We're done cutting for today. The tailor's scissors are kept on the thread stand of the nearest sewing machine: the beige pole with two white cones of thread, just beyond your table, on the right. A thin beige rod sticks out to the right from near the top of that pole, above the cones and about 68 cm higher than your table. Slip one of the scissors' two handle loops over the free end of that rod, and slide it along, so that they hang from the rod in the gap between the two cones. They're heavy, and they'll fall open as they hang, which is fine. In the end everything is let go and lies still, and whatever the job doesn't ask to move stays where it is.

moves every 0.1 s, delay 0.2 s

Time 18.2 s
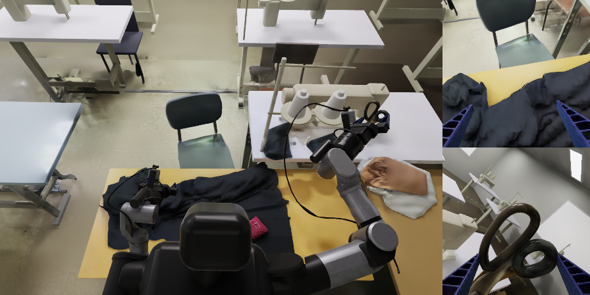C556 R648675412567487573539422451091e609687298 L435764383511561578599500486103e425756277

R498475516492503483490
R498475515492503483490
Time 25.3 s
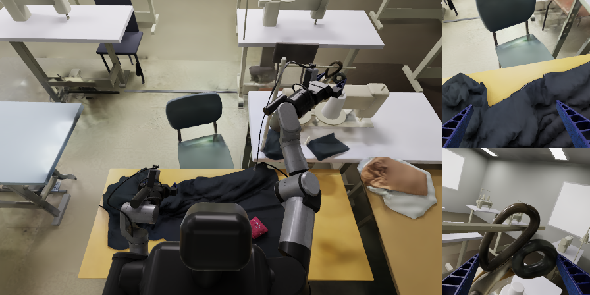C556 R612661445574481565557466425091e561685337 L435764383511561578599500486103e425756277

R498500501
R498500501
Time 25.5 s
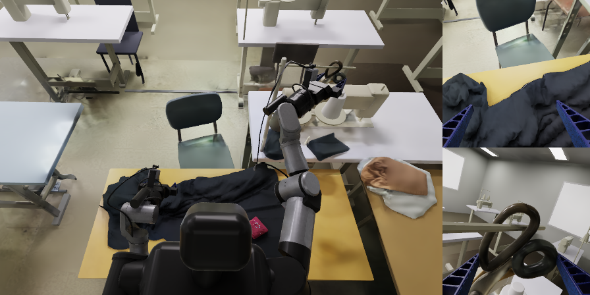C556 R612661445574481565557466425091e561685337 L435764383511561578599500486103e425756277

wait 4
R499500501500500500514
R499500501500500500513
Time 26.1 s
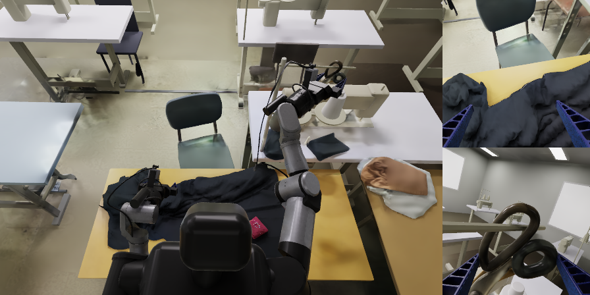C556 R612661445574481565557466425091e561685337 L435764383511561578599500486103e425756277

R499500501500499500511
R505504498
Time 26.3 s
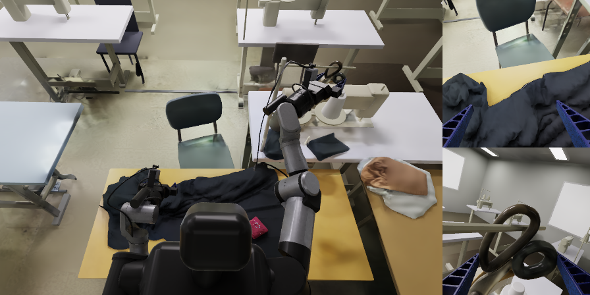C556 R611660446573481565558466426097e561685337 L435764383511561578599500486103e425756277

R505504498
R503502499
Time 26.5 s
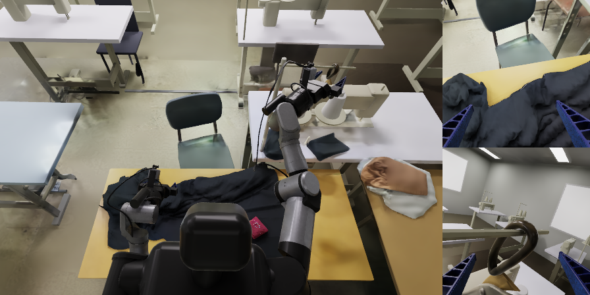C556 R610660446572481566558466426103e561685337 L435764383511561578599500486103e425756277

R501501499
R494503492
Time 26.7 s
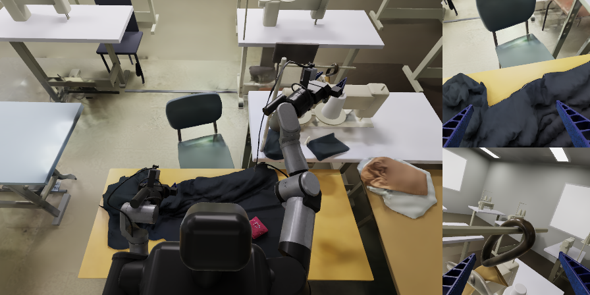C556 R611660446573481566558466426103e561685337 L435764383511561578599500486103e425756277

R488504484
R485506476
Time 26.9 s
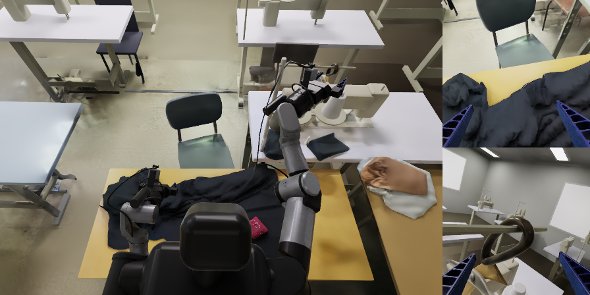C556 R611661445574481565557466425103e563687337 L435764383511561578599500486103e425756277

R485505471
R489503479
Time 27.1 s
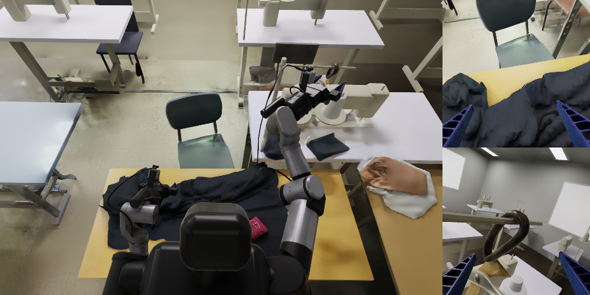C556 R608662440574482565557466425103e568691335 L435764383511561578599500486103e425756277

R492503479
R494503475
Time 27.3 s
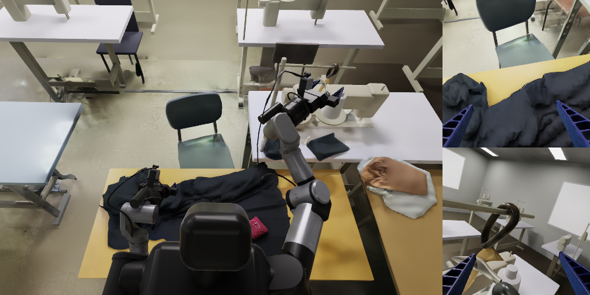C556 R605663435573481565558466426103e573695333 L435764383511561578599500486103e425756277

R495504476
R496502487
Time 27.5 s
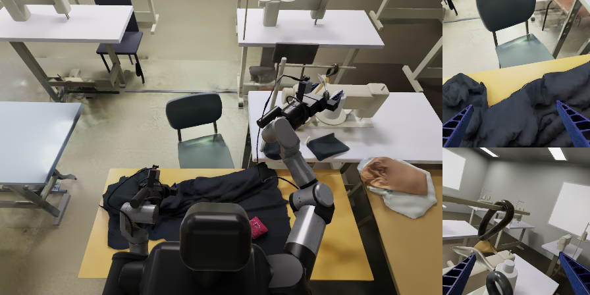C556 R604664429574481565557466425103e576697331 L435764383511561578599500486103e425756277

R498502490
R499501487
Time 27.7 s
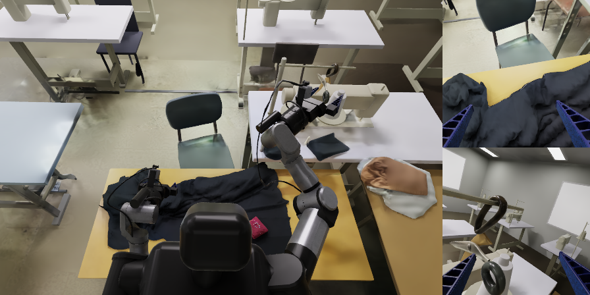C556 R603664426573481565558467426103e579698329 L435764383511561578599500486103e425756277

R499501487
R499501490
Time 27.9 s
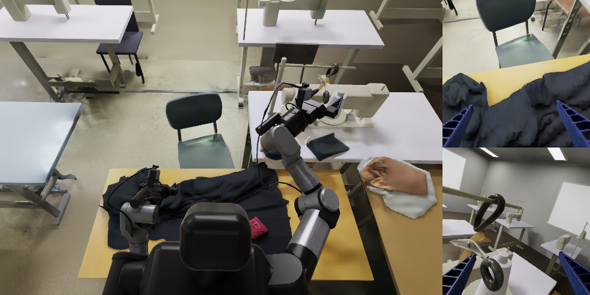C556 R603664425573481565558466426103e580699329 L435764383511561578599500486103e425756277

R499501492
R500501493
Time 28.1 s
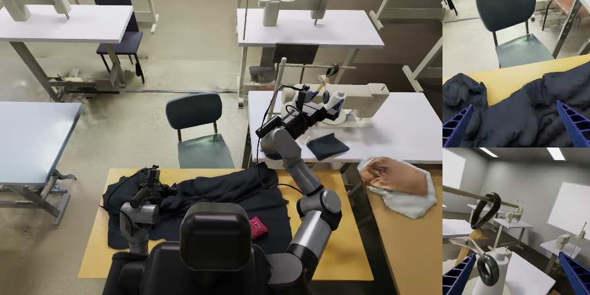C556 R603664422573481566558467426103e581699328 L435764383511561578599500486103e425756277

R500501493
R500501493
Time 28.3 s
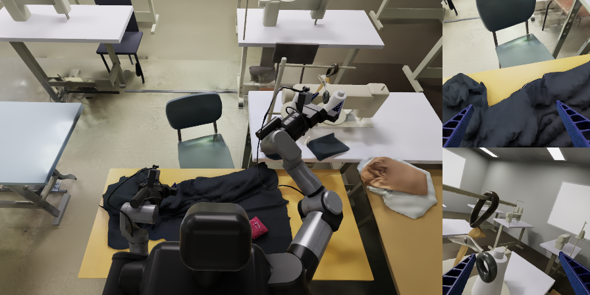C556 R603665420573481566558467426103e582700327 L435764383511561578599500486103e425756277

R499501493
R499501496e499506499
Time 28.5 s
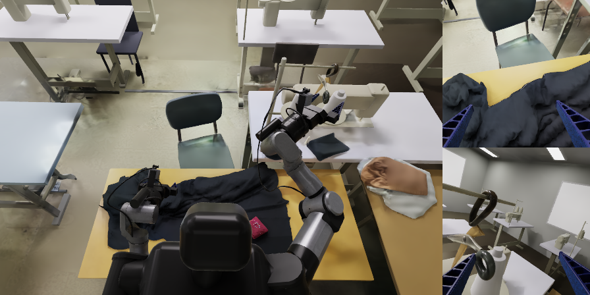C556 R603665419573481566558467426103e583700326 L435764383511561578599500486103e425756277

Re497506500
hold
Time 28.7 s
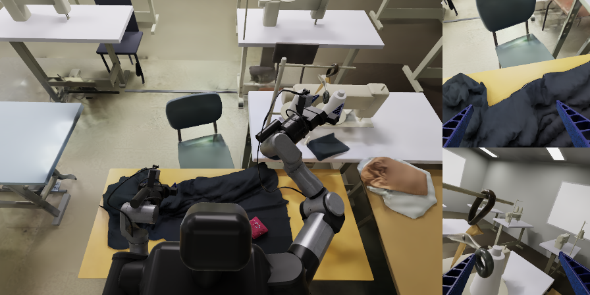C556 R603665418573481565558466426103e583701326 L435764383511561578599500486103e425756277

hold
hold
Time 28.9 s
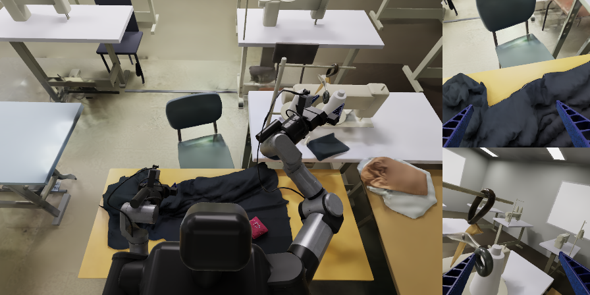C556 R603665418573481565558467426103e583701326 L435764383511561578599500486103e425756277

hold
hold
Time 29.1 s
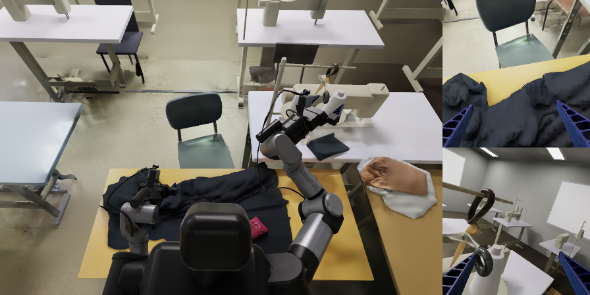C556 R603665418573481565558466426103e583702326 L435764383511561578599500486103e425756277

hold
hold
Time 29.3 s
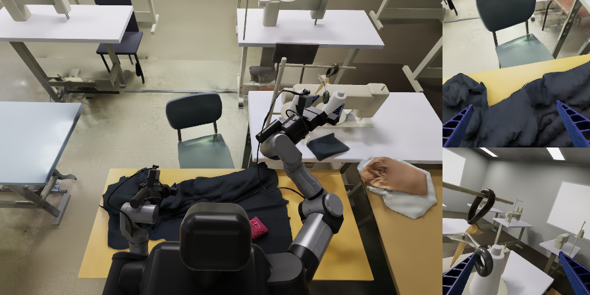C556 R603665418573481566558466426103e583702326 L435764383511561578599500486103e425756277

hold
hold
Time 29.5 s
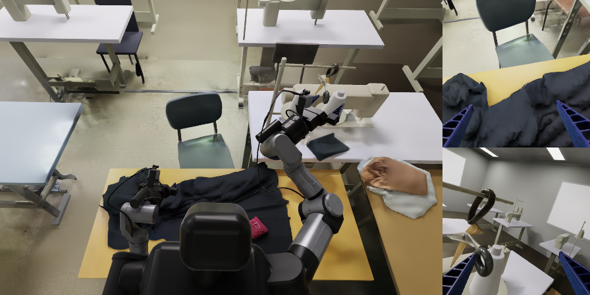C556 R603665418573481566558466426103e583702326 L435764383511561578599500486103e425756277

hold
hold
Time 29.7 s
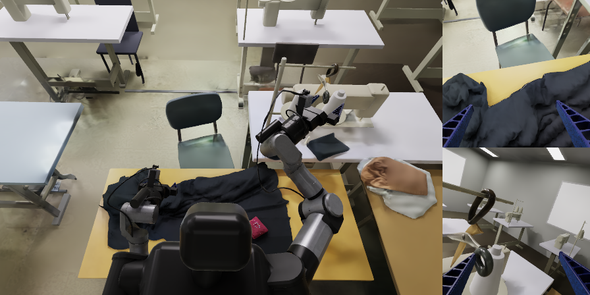C556 R603665418573481566558466426103e583702326 L435764383511561578599500486103e425756277

hold
hold
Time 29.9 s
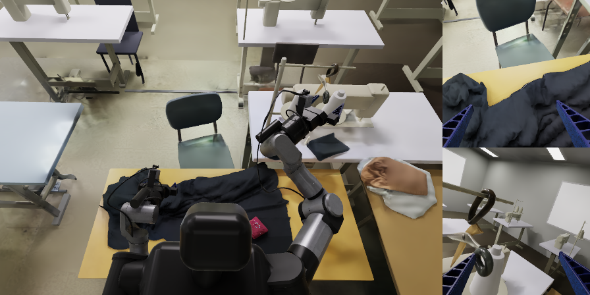C556 R603665418573481566558466426103e583702326 L435764383511561578599500486103e425756277

hold
hold
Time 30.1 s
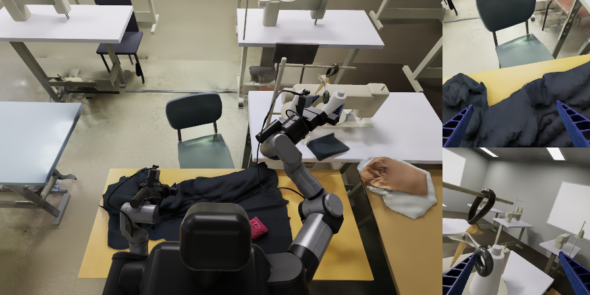C556 R603665418573481566558466426103e583702326 L435764383511561578599500486103e425756277

done
